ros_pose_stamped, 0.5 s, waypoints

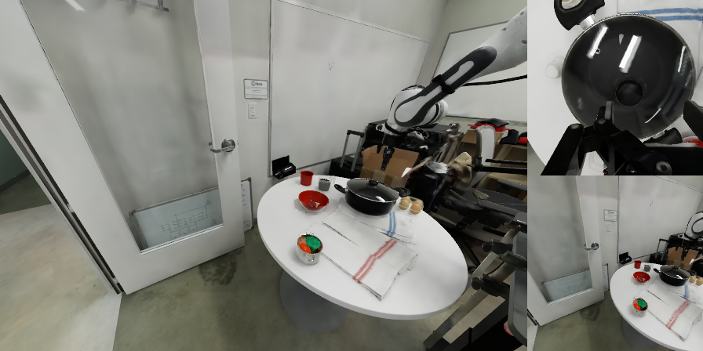R 604 -195 246, -2 -1 -100, -29 96 -1, 70. Camera 345 728 577, 72 -53 -45, -59 -81 1
pose: {position: {x: 0.6037, y: -0.1953, z: 0.2458}, orientation: {x: 0.146, y: -0.989, z: 0.005, w: 0.009}}
gripper: {position: 0.0702}

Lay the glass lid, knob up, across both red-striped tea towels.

pose: {position: {x: 0.6279, y: -0.1999, z: 0.1997}, orientation: {x: 0.155, y: -0.988, z: 0.001, w: 0.000}}
gripper: {position: 0.0698}
